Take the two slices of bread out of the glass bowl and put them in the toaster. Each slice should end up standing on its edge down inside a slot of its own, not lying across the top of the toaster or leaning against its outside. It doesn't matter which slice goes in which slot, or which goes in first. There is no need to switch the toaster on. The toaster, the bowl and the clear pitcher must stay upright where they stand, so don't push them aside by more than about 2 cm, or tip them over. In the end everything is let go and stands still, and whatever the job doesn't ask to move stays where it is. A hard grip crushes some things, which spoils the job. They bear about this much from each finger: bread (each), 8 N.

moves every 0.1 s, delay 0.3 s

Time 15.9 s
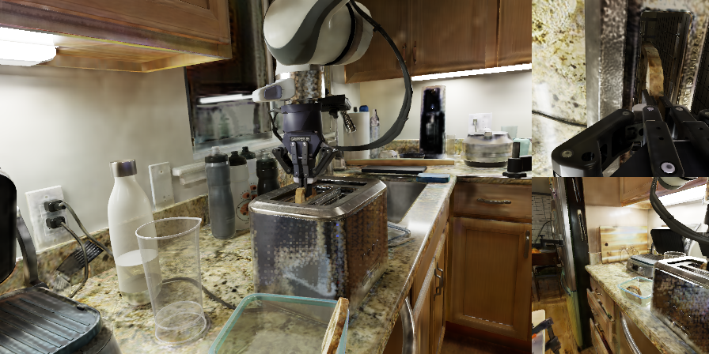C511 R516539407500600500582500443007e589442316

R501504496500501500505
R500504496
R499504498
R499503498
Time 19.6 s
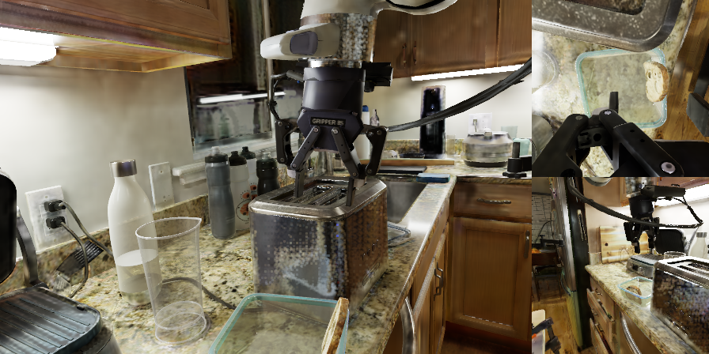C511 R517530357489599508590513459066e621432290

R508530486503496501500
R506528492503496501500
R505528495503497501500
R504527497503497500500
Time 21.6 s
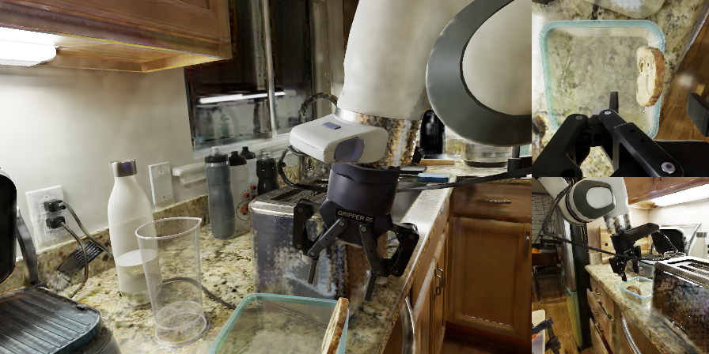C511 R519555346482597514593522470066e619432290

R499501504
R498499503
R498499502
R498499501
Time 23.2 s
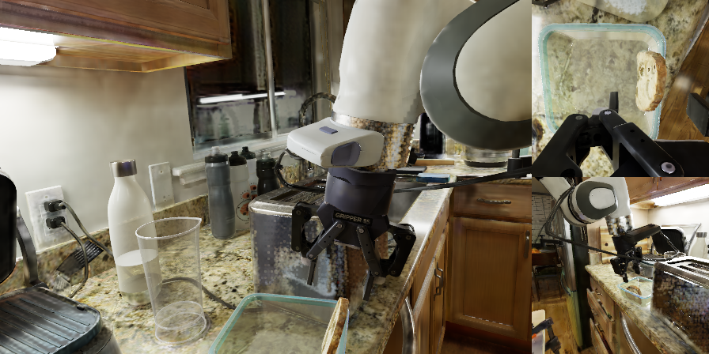C511 R518556347483597514594521471066e618432291

R498514502500500500495
R496520503
R495525504
R493526505
R493525506
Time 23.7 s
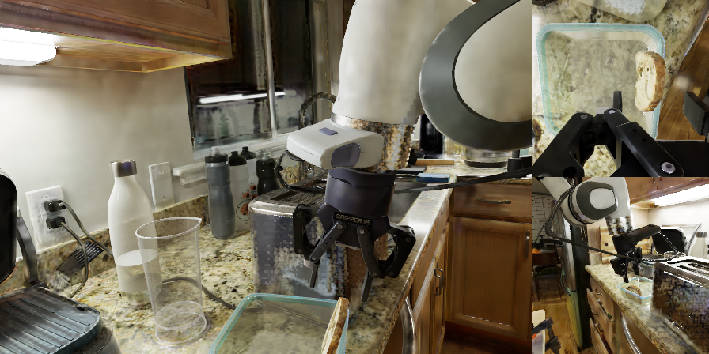C511 R519557347484598514594520471061e617432291

R494519505
R494513505
R494508504
R495505504
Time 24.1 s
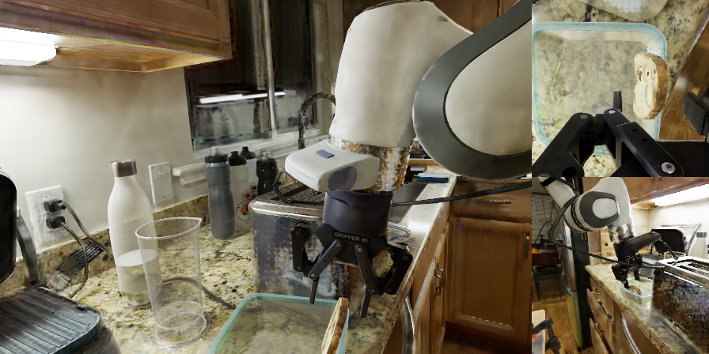C511 R518563347485598514594519471061e613432294

R495504504
R495504504
R495504504501501502460
R497504503501501502460
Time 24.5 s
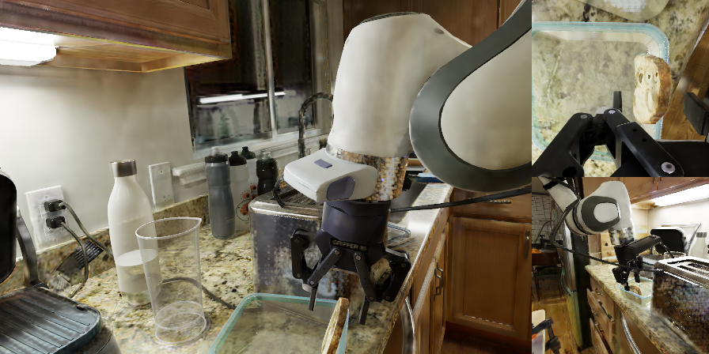C511 R518564347485598513594519472061e610433295

R498503502501501501460
R500502501500501501460
R501500501500502500469
R501499501500501500478
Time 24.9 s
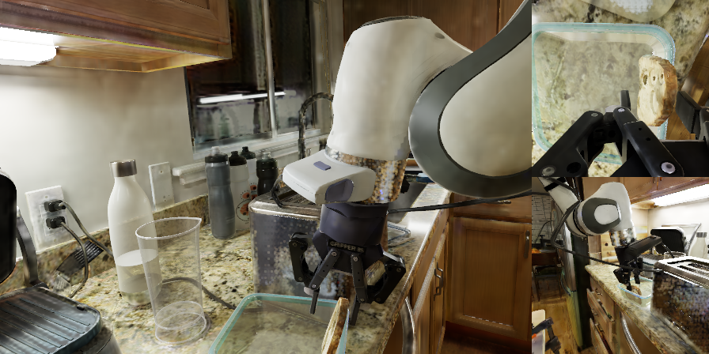C511 R517565348483598514594520472043e609433295

R501499500500501500488
hold
hold
hold
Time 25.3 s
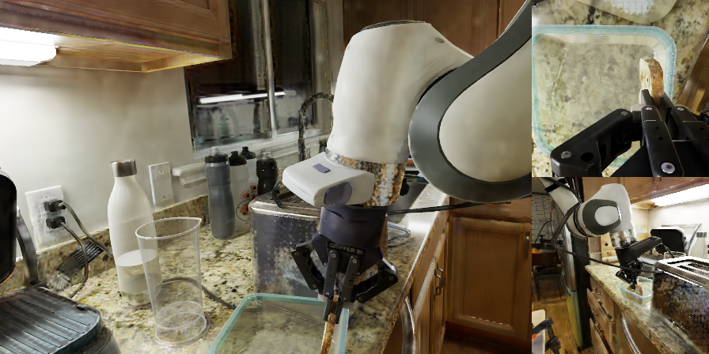C511 R517566349483597514593521471007e609433296

hold
hold
hold
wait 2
R501490499
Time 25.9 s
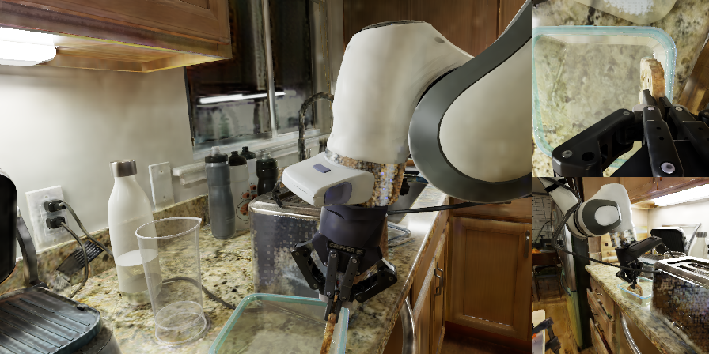C511 R517566349483597515593521471006e609433296

R502481498
R504464497
R506450495
R507449494
R507453493
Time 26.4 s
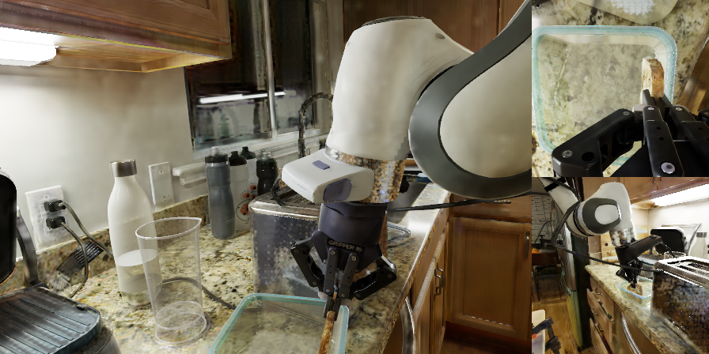C511 R517564349483597515593521471006e611433295

R506470492
R504484493
R502495493
R501500493
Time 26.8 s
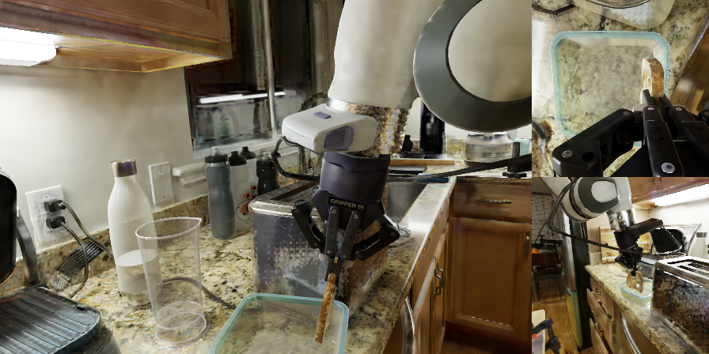C511 R518551349483597516593521470006e619432290

R501501493
R500501493
R500501494
R499500495
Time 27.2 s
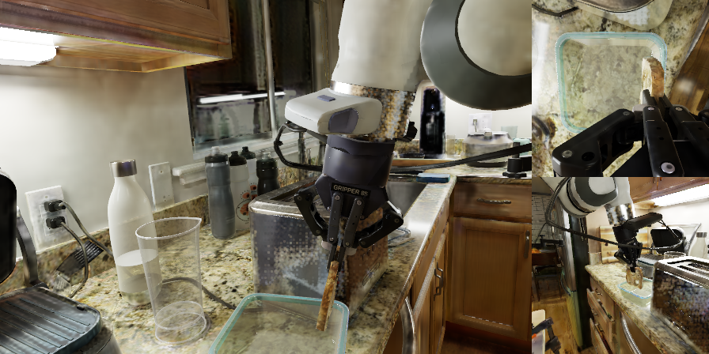C511 R518548349483597517593522470006e623432288

R499499497
hold
hold
R500498502
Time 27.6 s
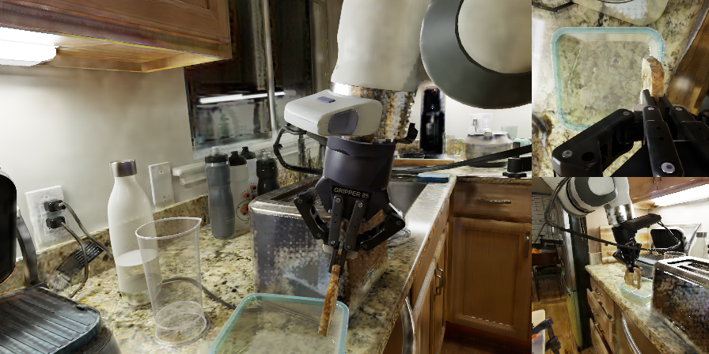C511 R518548347483597515593521470006e623432288

R500499502
hold
hold
hold
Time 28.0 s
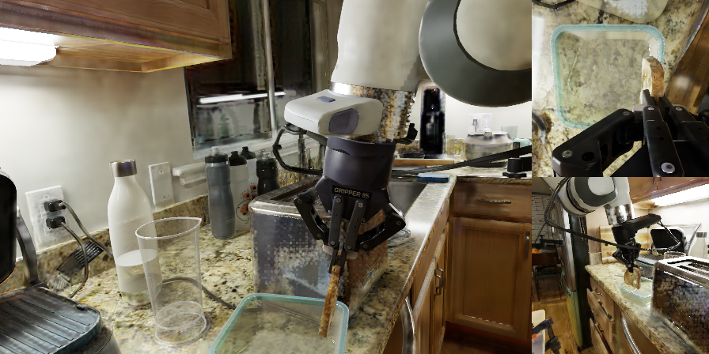C511 R518548347483597515593520471006e623432289

hold
R504491501
R507483502499502499500
R515465505498504499500
R521450507498505498500
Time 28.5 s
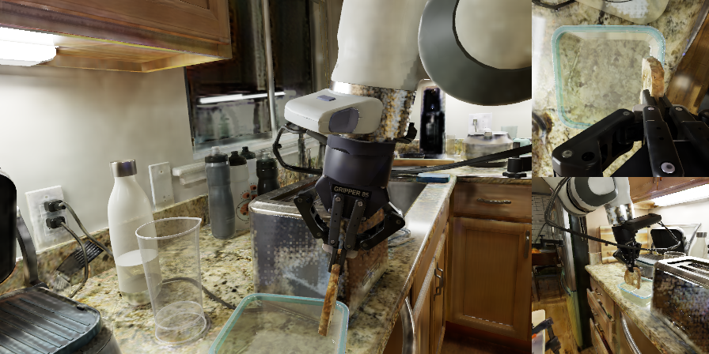C511 R518548347483598514593520471006e624433288

R526438510497506498500
R528432513497506498500
R528433521497507498500
R527436529497508497500
